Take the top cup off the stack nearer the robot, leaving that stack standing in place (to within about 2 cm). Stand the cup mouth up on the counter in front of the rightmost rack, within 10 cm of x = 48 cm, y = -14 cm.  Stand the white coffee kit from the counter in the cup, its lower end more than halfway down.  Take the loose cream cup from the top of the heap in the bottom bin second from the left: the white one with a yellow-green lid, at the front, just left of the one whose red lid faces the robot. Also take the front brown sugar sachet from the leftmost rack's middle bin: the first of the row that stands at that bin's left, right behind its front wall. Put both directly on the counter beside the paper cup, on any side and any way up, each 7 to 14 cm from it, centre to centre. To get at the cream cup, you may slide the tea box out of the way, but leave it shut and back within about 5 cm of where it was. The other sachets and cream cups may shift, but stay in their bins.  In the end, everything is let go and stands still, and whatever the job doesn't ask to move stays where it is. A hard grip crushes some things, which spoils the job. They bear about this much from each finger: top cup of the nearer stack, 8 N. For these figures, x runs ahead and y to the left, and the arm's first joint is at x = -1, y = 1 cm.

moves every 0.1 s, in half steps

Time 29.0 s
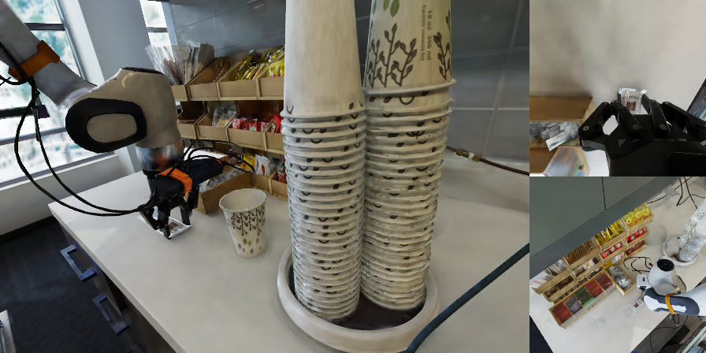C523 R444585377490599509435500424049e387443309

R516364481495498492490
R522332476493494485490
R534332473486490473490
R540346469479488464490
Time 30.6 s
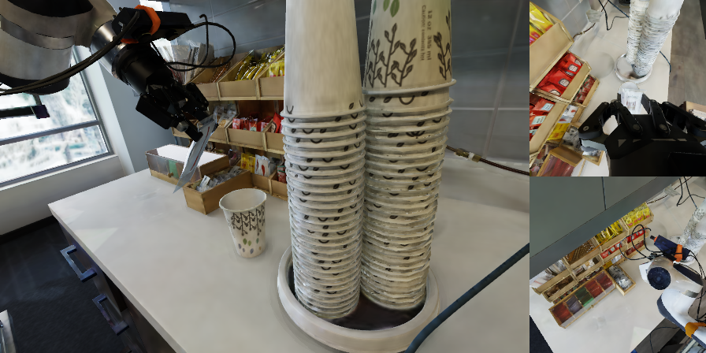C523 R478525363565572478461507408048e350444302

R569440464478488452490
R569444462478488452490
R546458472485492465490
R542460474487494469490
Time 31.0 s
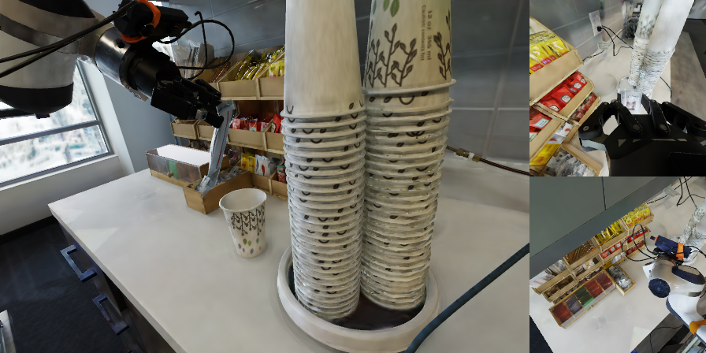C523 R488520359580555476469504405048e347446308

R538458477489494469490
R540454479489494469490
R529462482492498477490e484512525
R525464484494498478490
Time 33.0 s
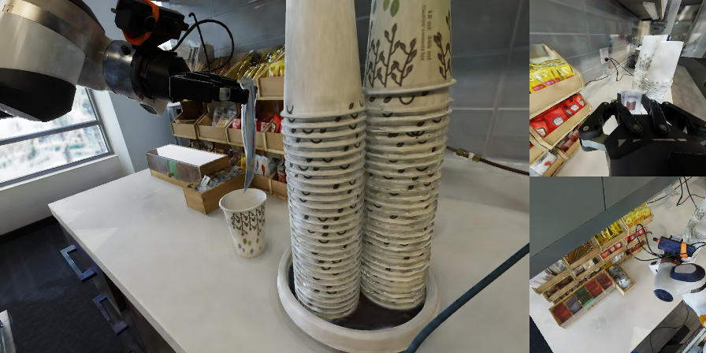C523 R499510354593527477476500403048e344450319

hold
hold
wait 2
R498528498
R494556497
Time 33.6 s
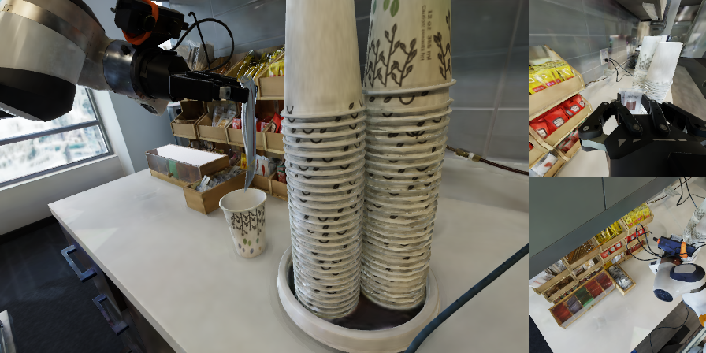C523 R499511354594527477476500403048e344450320

R490582497
R488600497
R490582497
R490582499
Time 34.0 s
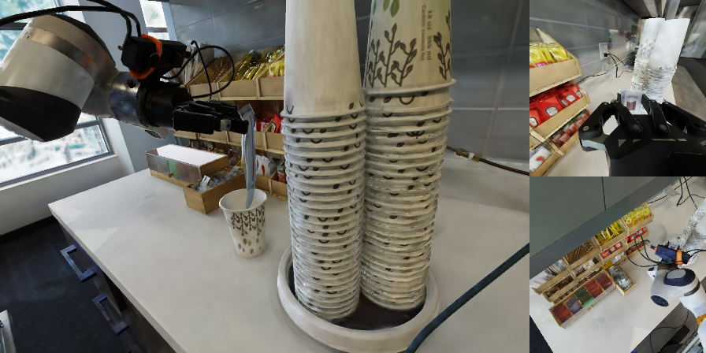C523 R497523354593527476476500403048e347450323

R490586499
R492574499e548484498
R492582499e558480495
R490588501
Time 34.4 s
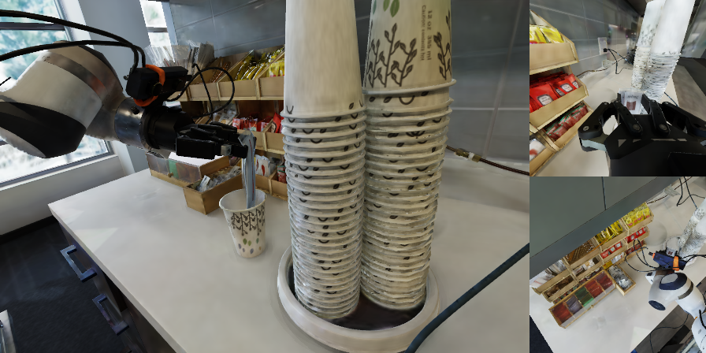C523 R496533354594526476475500403048e352449325

R492578501
R492586501
R490590503
R492578501
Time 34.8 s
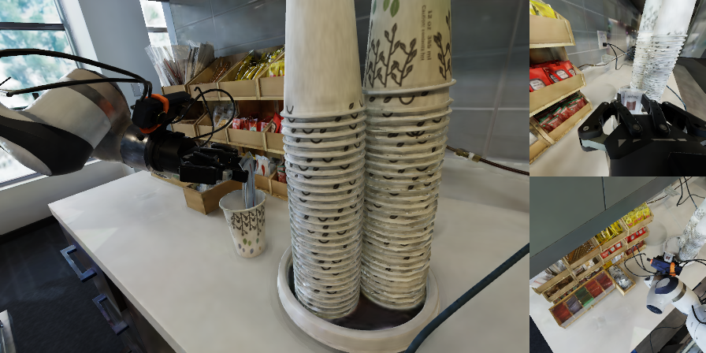C523 R494544354594525476475500403048e359448326

R494562500502500506490
R496544500502500506490
R498532500
R498528502
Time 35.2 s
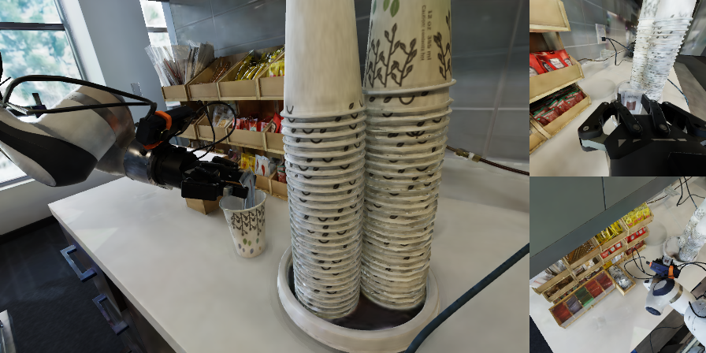C523 R494550354593527476475500403048e365447326

R498522502
R500514502
R500510502500498502523
R500506502500498502523
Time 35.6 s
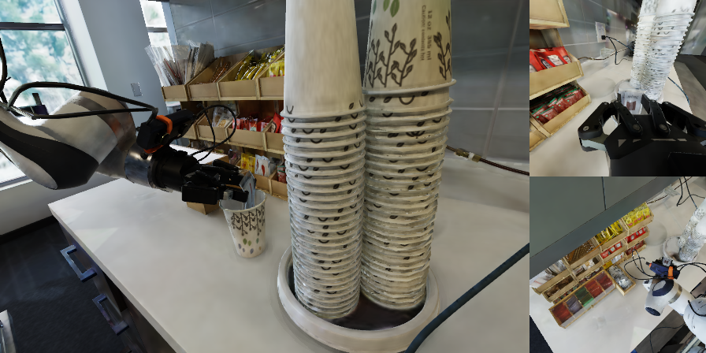C523 R493552354593527476475500403052e367447326

R500506502500498502523
R500506502500498502517
R500506502500500502508
R500506500
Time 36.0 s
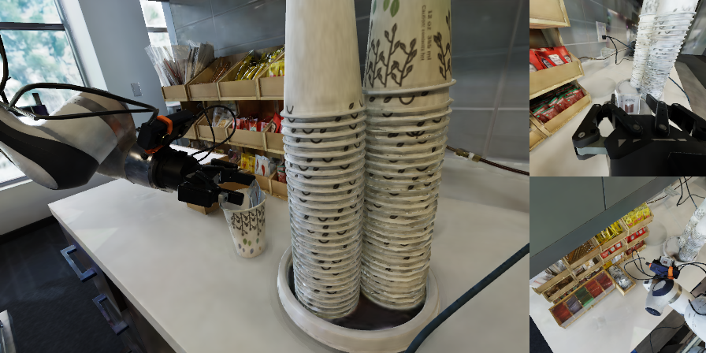C523 R493552354593527476475500403072e368446326

R500504500
hold
hold
hold
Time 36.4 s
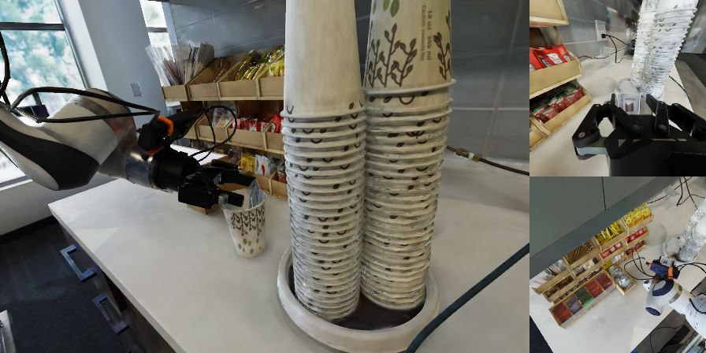C523 R493553354593528476475501403072e369446324

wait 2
R465476509
R463474511
R425452520498498500500
R412456533498492504473
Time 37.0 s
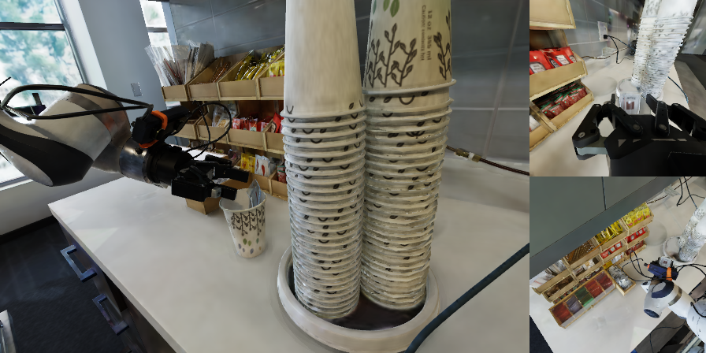C523 R490550357593529477476500403072e366445323

R405458544498484506473
R408458554498480506476
R433466534500486504485
R439476537501484508494
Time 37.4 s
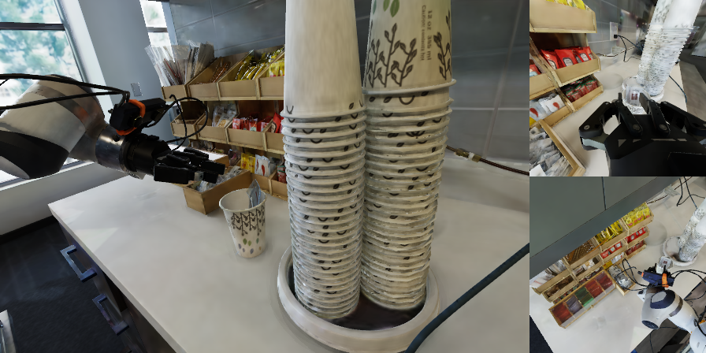C523 R478546366594531485485496401044e351447319

R440486547501478512500
R435492560499474516500
R429492568499472518500
R426492572499472518500
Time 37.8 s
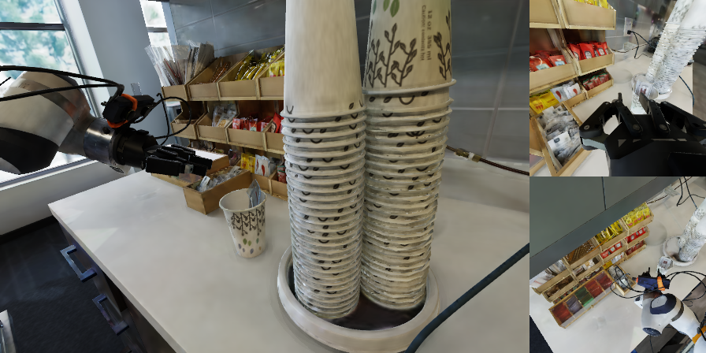C523 R471546373593537495497493400044e346448315

R426492572499470518500
R426492572501470518500e476500454
R426494574502470520500e486496457
R424496576502470520500
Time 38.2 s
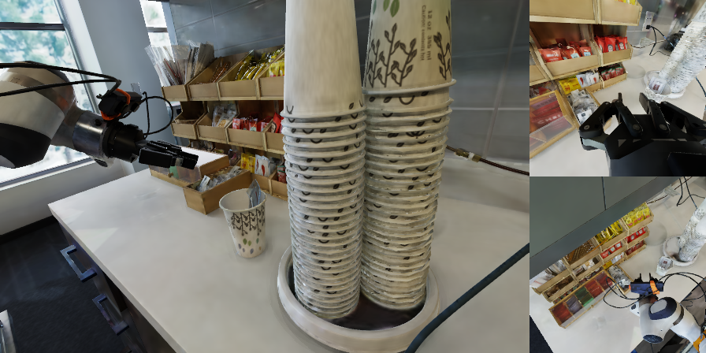C523 R461545386589544509515491402044e344448310

R442498557501478516500
R443500561501478518500
R439504567502476520500
R432506580502474522500
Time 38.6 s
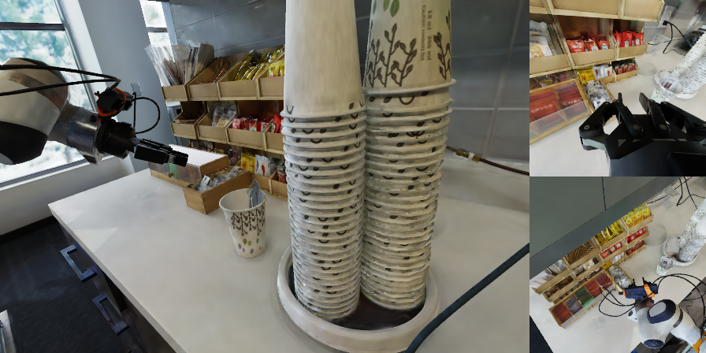C523 R453546394585549518527489404044e344447308

R445504565503480518500
R443508569501480518500
R438512573502478520500
R429516584500474522500
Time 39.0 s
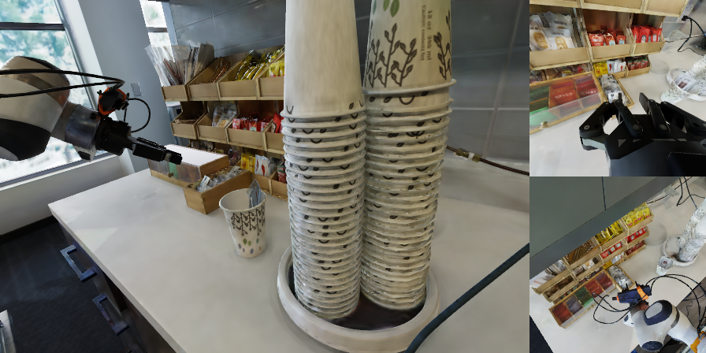C523 R447548402580554526537490408044e347446308

R439514569501480518500
R440516571501480518500
R436522575502478520500
R429524584502474520500
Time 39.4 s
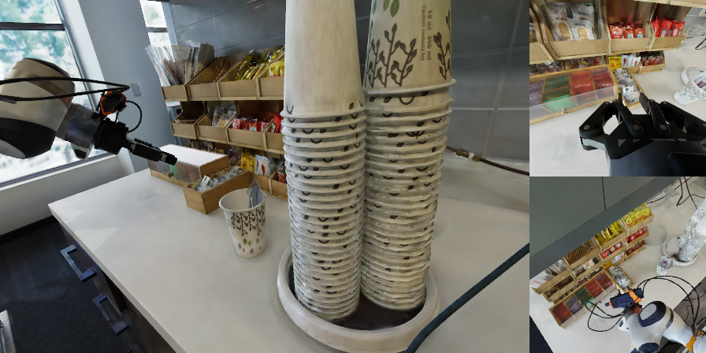C523 R439551411574559532546491412044e353444309

R443518569501478518500
R445522569501478516500e573488514
R446526573499478518500e590488517
R438534581499476518500
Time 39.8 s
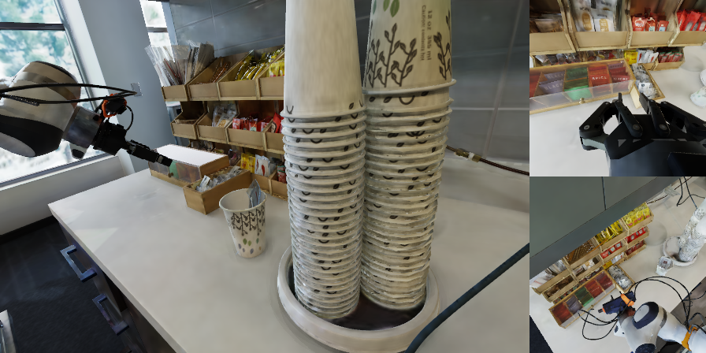C523 R431554420567564539555493417044e361443311

R449526566499482516500
R451530568499482514500
R450532570499482514500
R444534575499480514500
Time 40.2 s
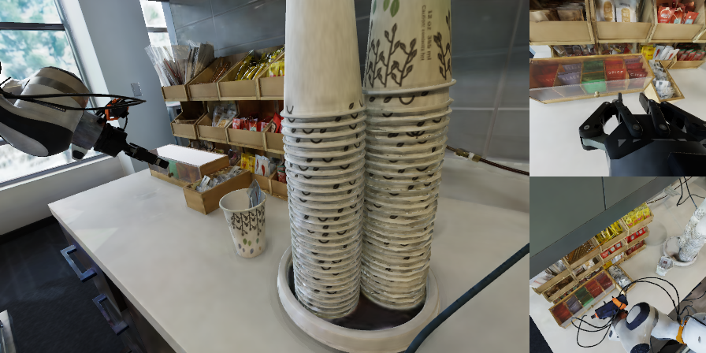C523 R425558429560567544563494423044e374443314

R451530564499484516500
R455530560499484516500
R460528553499486514500
R460526547499486512500
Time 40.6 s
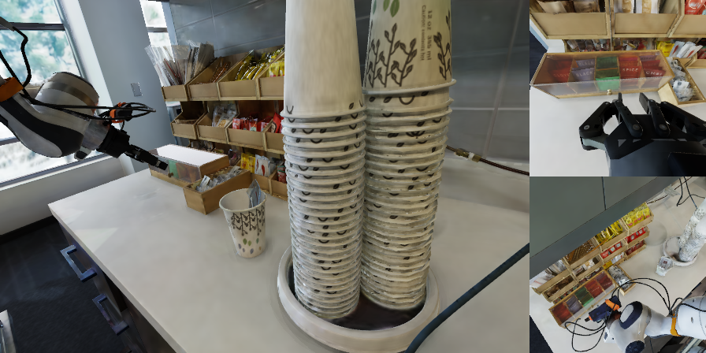C523 R421561435554570547568497426044e388444316

R459524541499488510500
R461520537499488508500
R466518531498490506500
R470516527498492504500
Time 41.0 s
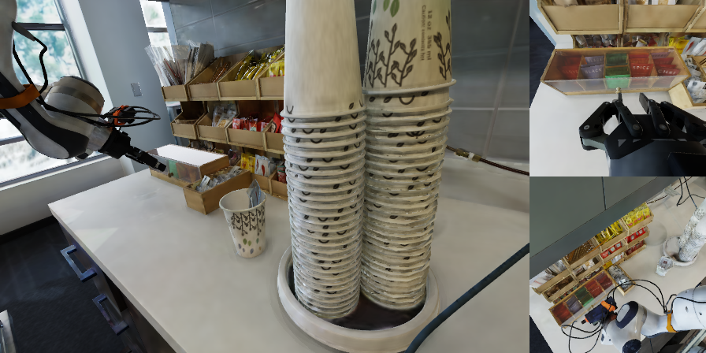C523 R416564440549572549571500430044e398447318

R474514524498492504500
R476514522498492502500
R476512522498492502500
R479510518498494502500
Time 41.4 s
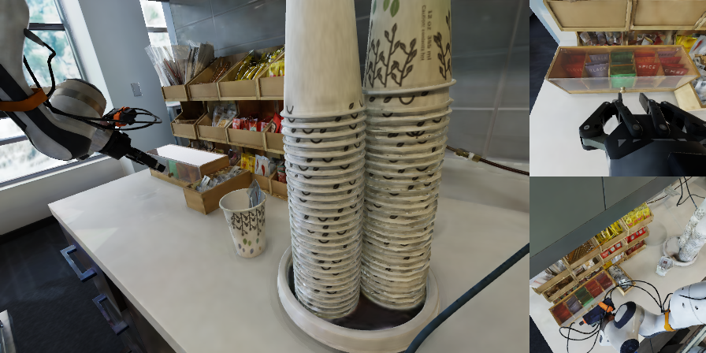C523 R415566442547573550573501431044e401449320

R483508513498494502500
R487506509
R489504507
R488504505
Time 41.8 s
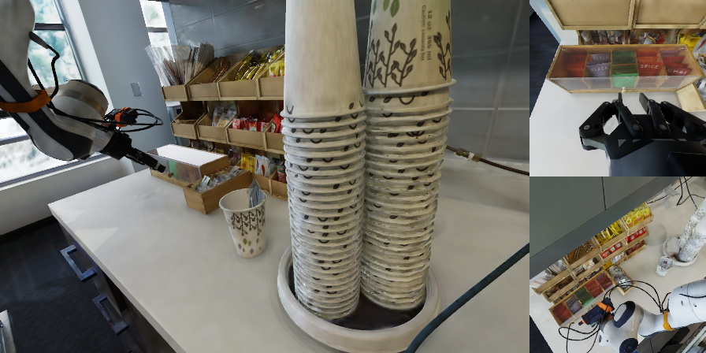C523 R414566443546573550573501432044e403450320

R486504505
R488502505
R490500503
R496500502
